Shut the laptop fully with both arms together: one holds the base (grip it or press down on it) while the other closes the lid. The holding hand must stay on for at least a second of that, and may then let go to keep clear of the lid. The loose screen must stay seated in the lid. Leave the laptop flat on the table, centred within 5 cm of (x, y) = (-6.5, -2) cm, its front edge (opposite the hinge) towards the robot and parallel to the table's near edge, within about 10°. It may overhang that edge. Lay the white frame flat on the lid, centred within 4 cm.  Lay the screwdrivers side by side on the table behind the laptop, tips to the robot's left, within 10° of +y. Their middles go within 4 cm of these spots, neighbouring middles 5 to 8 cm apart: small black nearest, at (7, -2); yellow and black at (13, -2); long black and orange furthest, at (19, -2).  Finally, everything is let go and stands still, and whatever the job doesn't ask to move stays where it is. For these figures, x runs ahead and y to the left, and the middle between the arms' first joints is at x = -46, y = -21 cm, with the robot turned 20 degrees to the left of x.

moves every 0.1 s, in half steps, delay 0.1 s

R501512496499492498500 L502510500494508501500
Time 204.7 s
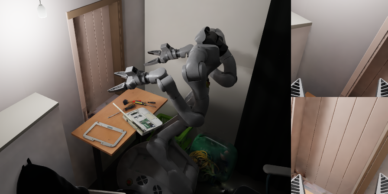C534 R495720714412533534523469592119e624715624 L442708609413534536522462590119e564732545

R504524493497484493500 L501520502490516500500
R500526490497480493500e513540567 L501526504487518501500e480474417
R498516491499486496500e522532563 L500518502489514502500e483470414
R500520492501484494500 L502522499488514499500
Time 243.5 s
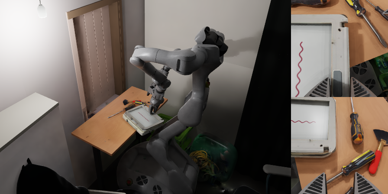C534 R502799702452584476442490581045e624708718 L506808663480595524581502558031e489655611

L500502500500500500519
hold
hold
hold
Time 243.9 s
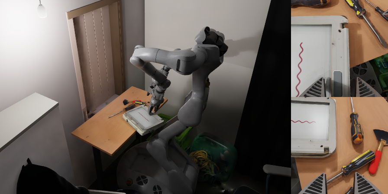C534 R502799702452584476442490581045e624708718 L506808663480595524581502558049e489654611

hold
L500488500
L500476500
L500468500
L500468500
L500468500e507464506
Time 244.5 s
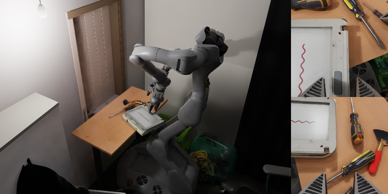C534 R502799702452584476442490581045e624708718 L506804663480595524581502558049e489651611

L500468498e508460508
L500478502
L500492502
hold
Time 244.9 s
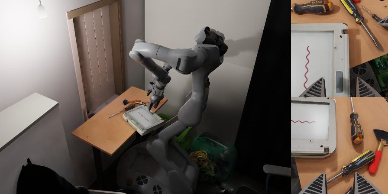C534 R502799702452584476442490581045e624708718 L506800663480595524581503559049e489646611

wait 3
L505500489e494502492
L509506461495500495500e476512470
L516516424492500492500e455528438
L525522393488500489500e441544408
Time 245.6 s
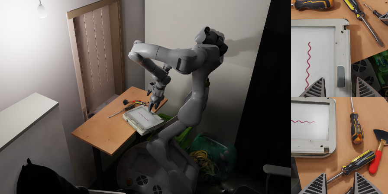C534 R502799702452584476442490581045e624708718 L507800658481596523581502558049e487648607

L536522373489500487500e440556385
L541516370489498487500e448560369
L539512376490498489500e461560366
L533508395494498492500e478554376
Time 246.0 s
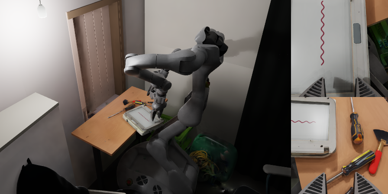C534 R502799702452584476442490581045e624708718 L513804635488598516582501557049e477657587

L525504418495496495500e491542399
L517500446e497526436
L509500478e501512471
L504500493
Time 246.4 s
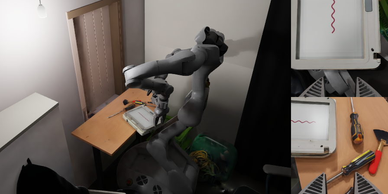C534 R502799702452584476442490581045e624708718 L517804622490599513581500558049e474664570

hold
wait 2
R493506504500502500500e491510496
R470518514500506500500e473532483
R440532519500508498500e444558466
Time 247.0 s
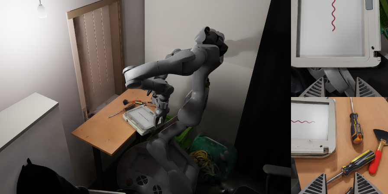C534 R502801703452585476443491582045e622710716 L517804621490599513581500558049e474664569

R404534508500508500500e409576452
R369526482e378578441
R347512450498500501500e353566435
R336492427500494502500e338546436
